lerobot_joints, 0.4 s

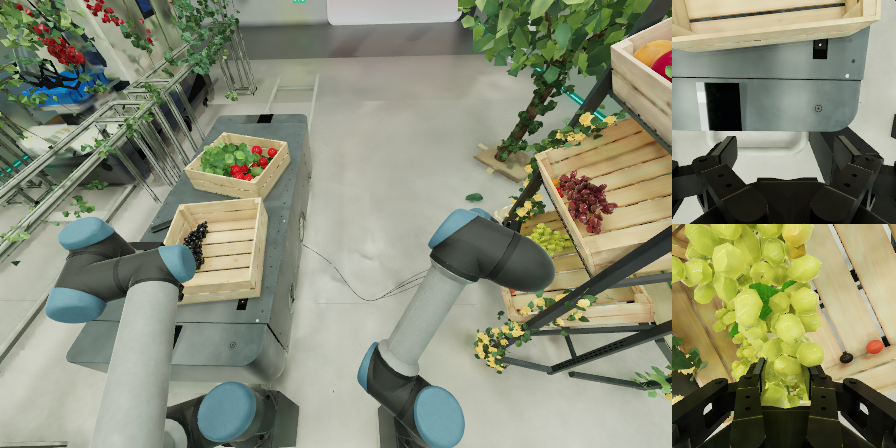R joints -218 -49 99 -180 -124 73, 583 -703 105, 8 -76 -64, -82 32 -48, 33. L joints -162 -117 117 -90 -90 18, 241 471 311, -2 -1 -100, 2 -100 1, 85. Camera -53 -35 978, 65 4 -76, 3 -100 -3
{"right_j1.pos": -218.0, "right_j2.pos": -48.8, "right_j3.pos": 99.1, "right_j4.pos": -179.7, "right_j5.pos": -123.7, "right_j6.pos": 72.6, "right_grip.pos": 38, "left_j1.pos": -161.5, "left_j2.pos": -116.5, "left_j3.pos": 116.9, "left_j4.pos": -89.6, "left_j5.pos": -90.4, "left_j6.pos": 17.7, "left_grip.pos": 100}

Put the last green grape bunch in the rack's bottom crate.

{"right_j1.pos": -222.9, "right_j2.pos": -44.9, "right_j3.pos": 98.7, "right_j4.pos": -184.5, "right_j5.pos": -124.4, "right_j6.pos": 68.2, "right_grip.pos": 0, "left_j1.pos": -161.5, "left_j2.pos": -116.5, "left_j3.pos": 116.9, "left_j4.pos": -89.6, "left_j5.pos": -90.4, "left_j6.pos": 17.7, "left_grip.pos": 100}
